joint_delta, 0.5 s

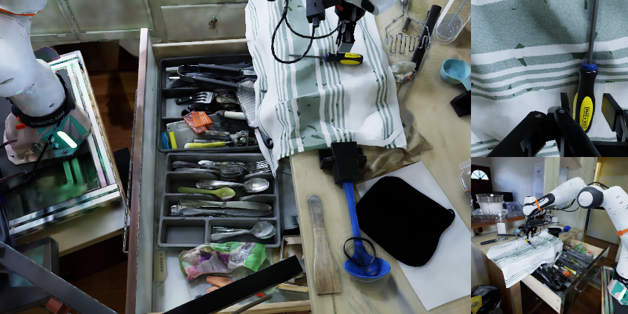R joints -6 38 -8 -81 4 122 15, 721 -154 64, 4 -3 -100, 49 87 -1, 40. Camera 208 -688 808, 18 42 -89, 92 -39 0

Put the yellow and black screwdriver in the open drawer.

R513521497475508545522499
